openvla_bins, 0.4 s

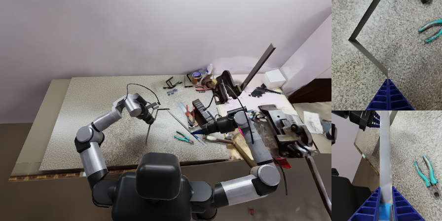R 163 134 888, -84 23 48, 48 -7 87, 22. L -92 73 1028, 37 35 86, 56 65 -51, 2. Camera 1046, 1 -49 -87

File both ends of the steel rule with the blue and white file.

122 89 122 97 128 163 0 145 134 101 124 128 72 0
